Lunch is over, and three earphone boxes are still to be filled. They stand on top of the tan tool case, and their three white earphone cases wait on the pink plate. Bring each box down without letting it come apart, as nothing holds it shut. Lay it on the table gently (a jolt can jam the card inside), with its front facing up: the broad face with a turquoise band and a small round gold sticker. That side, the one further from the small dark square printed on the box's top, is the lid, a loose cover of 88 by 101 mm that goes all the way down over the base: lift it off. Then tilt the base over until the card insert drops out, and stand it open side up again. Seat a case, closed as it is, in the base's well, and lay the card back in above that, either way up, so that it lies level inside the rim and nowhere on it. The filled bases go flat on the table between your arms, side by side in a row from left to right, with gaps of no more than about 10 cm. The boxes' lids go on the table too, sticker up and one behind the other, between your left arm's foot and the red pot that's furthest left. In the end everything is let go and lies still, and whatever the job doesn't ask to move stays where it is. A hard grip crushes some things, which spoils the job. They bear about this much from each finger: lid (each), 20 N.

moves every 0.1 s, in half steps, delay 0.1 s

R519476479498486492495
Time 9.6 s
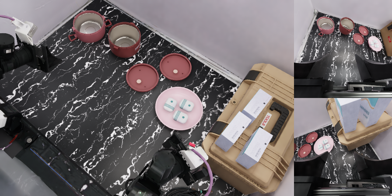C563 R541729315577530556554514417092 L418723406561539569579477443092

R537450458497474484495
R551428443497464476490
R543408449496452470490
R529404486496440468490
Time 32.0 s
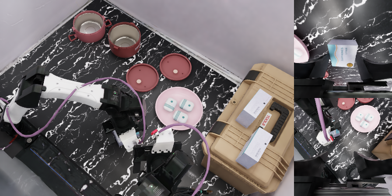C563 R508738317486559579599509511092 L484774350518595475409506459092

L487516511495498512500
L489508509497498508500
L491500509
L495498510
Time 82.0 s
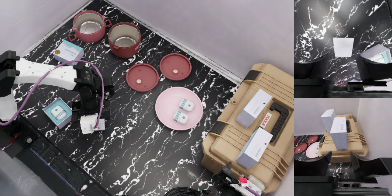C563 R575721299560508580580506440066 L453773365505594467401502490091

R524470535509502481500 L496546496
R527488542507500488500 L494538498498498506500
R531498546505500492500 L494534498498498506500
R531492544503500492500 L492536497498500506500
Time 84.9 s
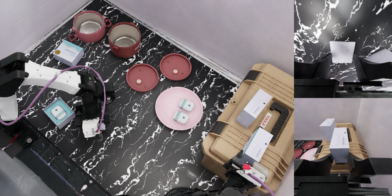C563 R582719309560498580580501440046 L452782364504594467401500489076

L498506500500502500505
L498506500
L498506500
R496482498 L498506500
R494466496 L498506500
R485454487 L498506500
R481448477 L498506500
R474454464 L498490500
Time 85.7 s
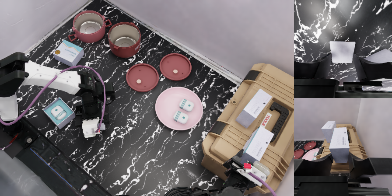C563 R581715308560498580580501440046 L452782364504594467401500489076

R471464454 L498474500
R455484485499496512500 L498456500
R441500518497492522500 L498442500
R435512542498488528500 L486416505500490500500
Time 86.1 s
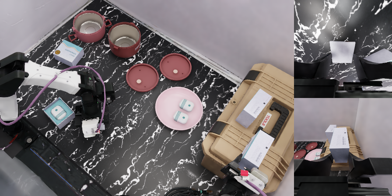C563 R576708303561497579579501439046 L452781364502594467401498489076

R435518548496488532500 L479398509500478496500
R450522537496494530500 L471392512502472496500
R452524535496498532500 L457396517502464494500
R446526539496498534500 L445412523502460496500
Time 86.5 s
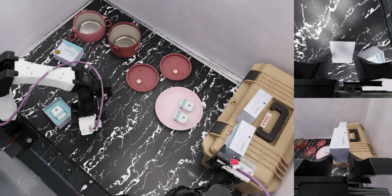C563 R565708310554505584584510446046 L449772364504594467401498483076

R439524548496496536500 L428440529500458498500
R435520550496494536500 L414464527500458500500
R435518548496496536500 L409480526498460502500
R435520546494496536500 L416484527500460500500
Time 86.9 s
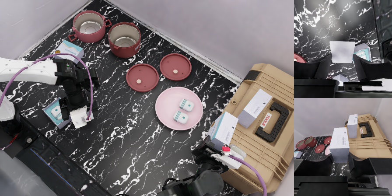C563 R554710319547514587584522451046 L439766367510594469406499466076

R435520546494498536500 L422486529502462498500
R435518546494498534500 L422486527502462496500
R437516546494498534500 L424488527502464496500
R437516546494498534500 L424488529502464496500
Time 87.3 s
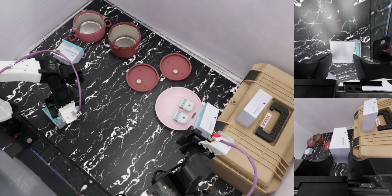C563 R541712327539523589582535455046 L426767371515594470414498450076

R439512548496498534500 L424490529502464496500
R439514550496498534500 L419492525502464498500
R445516548496498532500 L443490516502476498500
R455516545496500528500 L466488506502488500500
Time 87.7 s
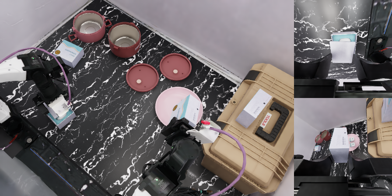C563 R529713335530530591579546459046 L415767376521594474424499434076

R466514538496502524500 L488488501
R484510527497504516500 L494490500
R489506523497504514500 L494490502
R491506521497502512500 L494490502
